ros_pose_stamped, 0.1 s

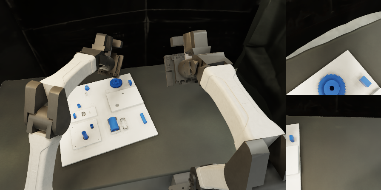R 331 -252 204, 71 0 -71, 0 -100 0, 74. L 523 -14 89, 60 -29 -75, -46 -89 -2, 48. Camera -123 -30 716, 63 -12 -77, -18 -98 0
right_pose: {position: {x: 0.3307, y: -0.2523, z: 0.2039}, orientation: {x: 0.924, y: -0.002, z: 0.383, w: 0.001}}
right_gripper: {position: 0.0738}
left_pose: {position: {x: 0.5229, y: -0.0136, z: 0.0895}, orientation: {x: 0.907, y: -0.222, z: 0.349, w: 0.077}}
left_gripper: {position: 0.0477}

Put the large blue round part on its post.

right_pose: {position: {x: 0.3307, y: -0.2523, z: 0.2037}, orientation: {x: 0.924, y: -0.002, z: 0.383, w: 0.001}}
left_pose: {position: {x: 0.5261, y: -0.0125, z: 0.0796}, orientation: {x: 0.910, y: -0.219, z: 0.342, w: 0.078}}
left_gripper: {position: 0.0476}
